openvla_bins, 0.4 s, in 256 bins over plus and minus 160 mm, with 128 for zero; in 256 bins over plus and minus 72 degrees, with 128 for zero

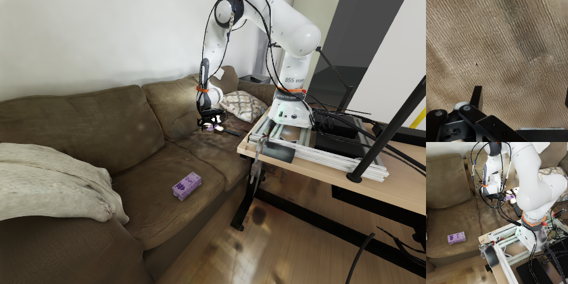R -38 -96 1111, 7 83 55, -95 22 -22, 87. Camera 779, 0 -83 -56

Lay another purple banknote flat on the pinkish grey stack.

141 86 206 131 169 151 255
